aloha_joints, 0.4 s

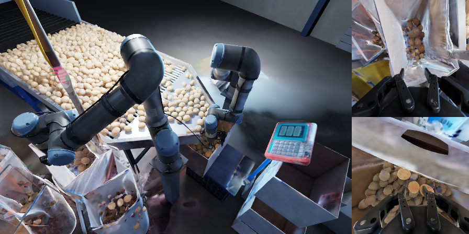R joints 25 -136 -131 -4 100 -92, -94 27 12, -15 -11 -98, -43 90 -3, 51. L joints -26 -94 -115 -58 88 71, 340 752 345, 5 1 -100, -13 -99 -2, 62. Camera -318 678 1110, 43 -48 -76, -75 -66 -1
[-0.457, -1.641, -2.015, -1.020, 1.528, 1.233, 0.71, 0.429, -2.382, -2.292, -0.078, 1.750, -1.604, 0.58]

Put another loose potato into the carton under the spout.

[-0.457, -1.641, -2.015, -1.020, 1.528, 1.233, 0.70, 0.428, -2.226, -2.329, -0.198, 1.750, -1.605, 0.57]
